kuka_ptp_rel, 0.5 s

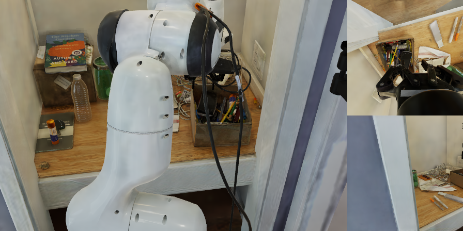R joints -14 20 -6 -106 5 135 -14, 642 -213 224, 17 -1 -99, 13 99 1, 61. Camera -445 -40 961, 78 -5 -62, -7 -100 0

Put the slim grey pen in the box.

PTP_REL {A1 -0.35, A2 -0.03, A3 0.40, A4 0.01, A5 -0.26, A6 0.00, A7 0.12}
GRIP(61.5)
